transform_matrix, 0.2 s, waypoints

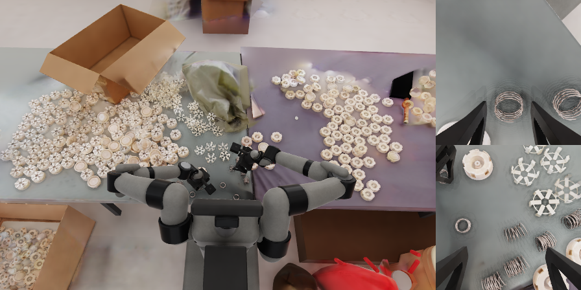R 384 -64 141, 19 54 -82, 94 -34 0, 76. L 302 123 21, -6 -6 -100, -71 71 0, 43. Camera -188 19 1233, 52 1 -85, 3 -100 0
right matrix: 0.276 0.942 0.190 0.384 0.770 -0.335 0.543 -0.064 0.575 -0.003 -0.818 0.141; gripper: 0.076
left matrix: -0.703 -0.708 -0.059 0.302 -0.705 0.706 -0.065 0.123 0.088 -0.004 -0.996 0.021; gripper: 0.043

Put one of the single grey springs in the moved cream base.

right matrix: 0.263 0.947 0.187 0.384 0.778 -0.323 0.539 -0.063 0.571 0.004 -0.821 0.141; gripper: 0.077
left matrix: -0.701 -0.711 -0.056 0.303 -0.708 0.703 -0.065 0.125 0.086 -0.006 -0.996 0.021; gripper: 0.012
